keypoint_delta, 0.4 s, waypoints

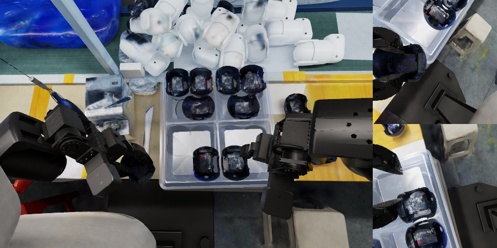R 166 613 73, -2 100 1, -97 -2 26, 49. L -163 615 52, 32 92 -21, -79 13 -60, 39. Camera 789, -4 96 27, 100 5 0

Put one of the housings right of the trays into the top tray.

R631504519486499461521501535 L617499508461507525457511461
